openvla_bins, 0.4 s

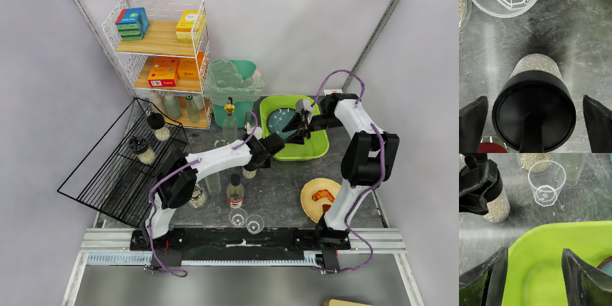R 215 -70 820, -93 17 32, 2 -87 50, 46. L 84 41 861, -3 -4 100, 100 -5 2, 82. Camera 859, -2 -50 -86

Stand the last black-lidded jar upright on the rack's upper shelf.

128 128 128 128 128 128 140 128 128 127 128 128 128 254
